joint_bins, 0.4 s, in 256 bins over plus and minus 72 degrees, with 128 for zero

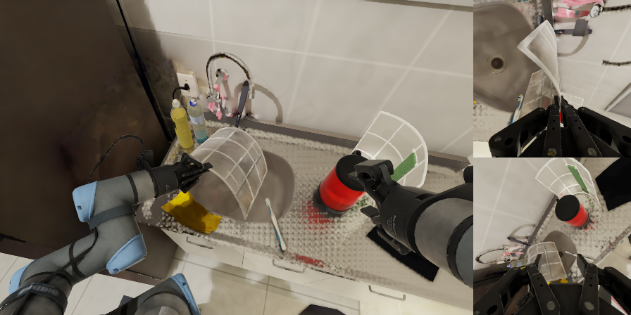R joints -40 -46 -120 -72 67 98, 372 -180 415, 61 12 -78, -63 -53 -57, 66. L joints -47 -69 -151 -36 25 -28, 451 168 233, 69 -59 -41, 43 -12 89, 4. Camera 152 3 792, 53 13 -84, 24 -97 0

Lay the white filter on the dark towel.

154 129 125 122 108 188 156 102 151 135 143 156 52 0
